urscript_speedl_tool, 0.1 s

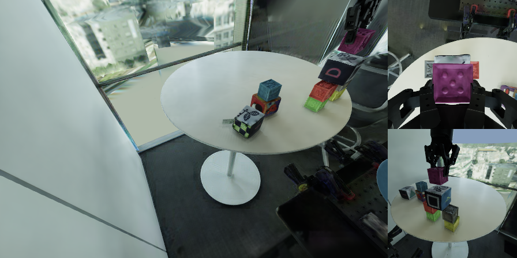R 501 203 558, 13 97 -20, -85 0 -53, 46. Camera 460, -7 72 69, 100 10 0

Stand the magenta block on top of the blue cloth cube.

speedl(in_tool([0.000, 0.000, 0.000, 0.00, 0.00, 0.00]), a=5)
rq_move(238)
